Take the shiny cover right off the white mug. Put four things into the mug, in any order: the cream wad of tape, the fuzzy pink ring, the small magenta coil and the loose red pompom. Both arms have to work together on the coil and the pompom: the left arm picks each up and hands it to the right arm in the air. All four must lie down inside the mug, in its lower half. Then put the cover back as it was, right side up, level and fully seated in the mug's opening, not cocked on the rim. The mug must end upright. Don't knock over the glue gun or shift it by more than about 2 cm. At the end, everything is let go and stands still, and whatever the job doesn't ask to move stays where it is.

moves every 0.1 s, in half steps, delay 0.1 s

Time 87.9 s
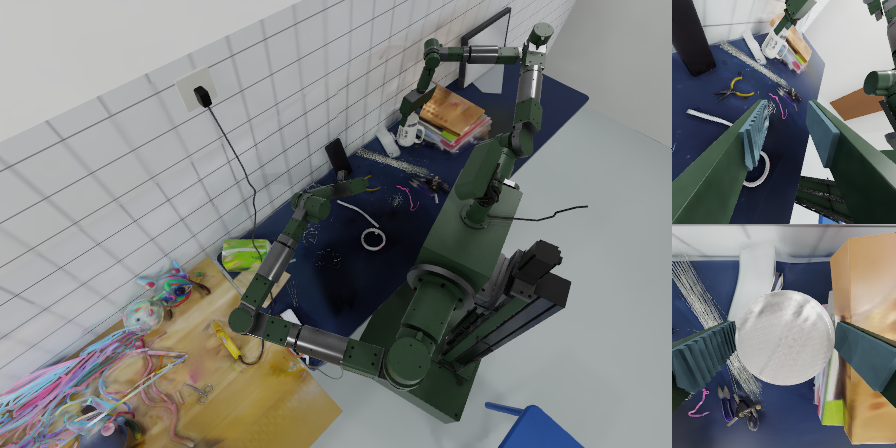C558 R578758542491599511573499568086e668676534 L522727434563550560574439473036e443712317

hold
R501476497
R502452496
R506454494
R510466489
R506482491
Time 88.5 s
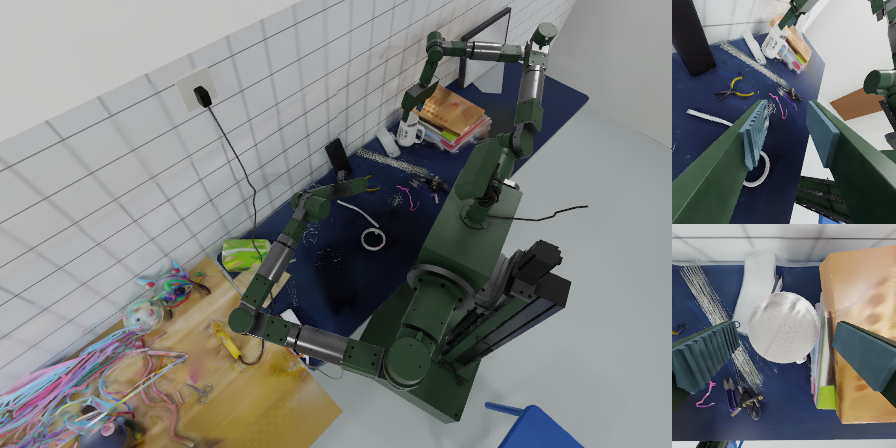C558 R580750541491599511573499568086e669676534 L522727434563550560574439473036e443712317

R501496497
hold
hold
hold
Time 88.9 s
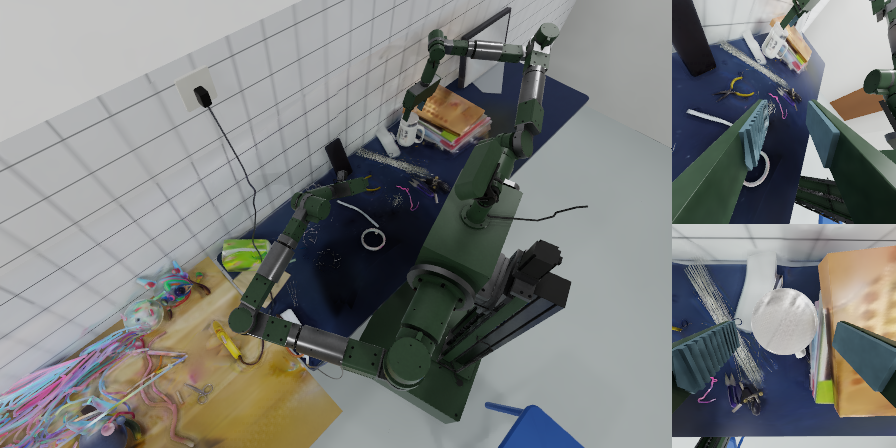C558 R580749541491599511573499569086e669676534 L522727434563550560574439473036e443712317

hold
hold
hold
hold
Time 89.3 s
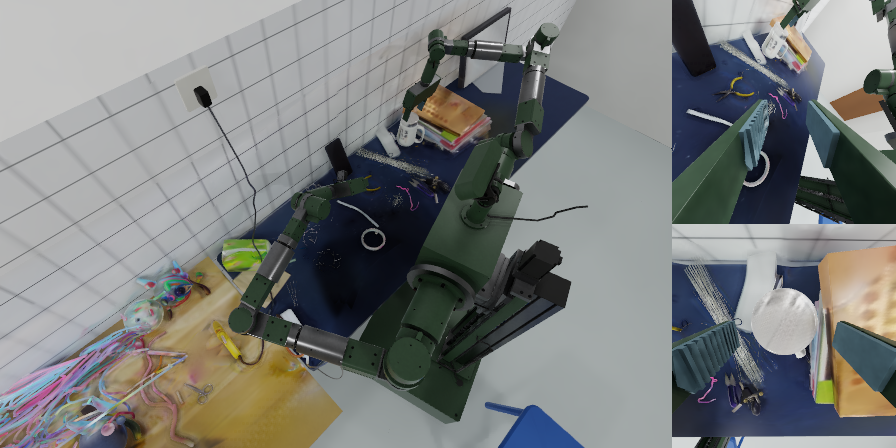C558 R580749541491599511573499569086e669676534 L522727434563550560574439473036e443712317

hold
hold
hold
hold
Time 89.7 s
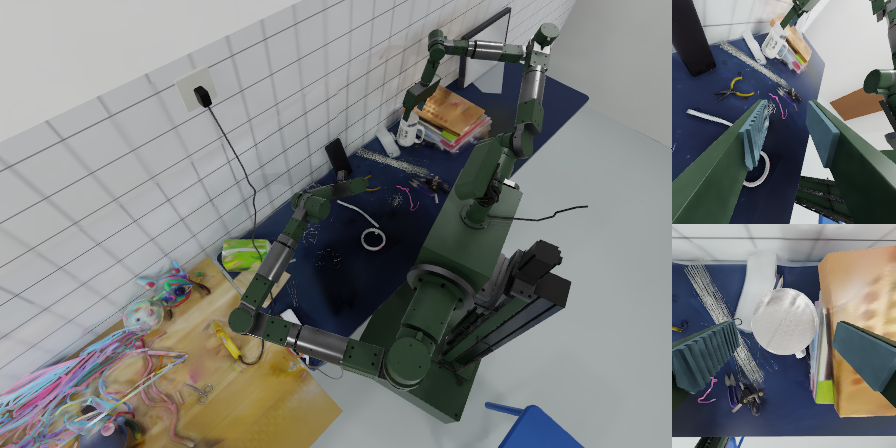C558 R580749541491599511573499569086e669676534 L522727434563550560574439473036e443712317

hold
hold
hold
hold
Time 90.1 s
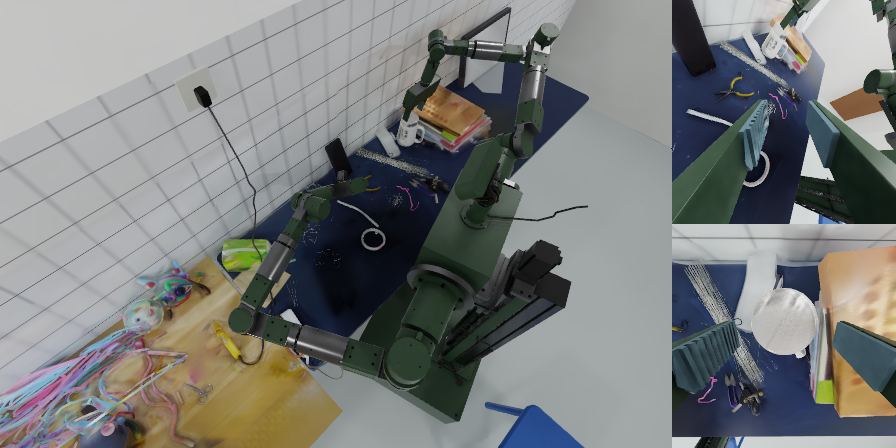C558 R580749541491599511573499569086e669676534 L522727434563550560574439473036e443712317

done
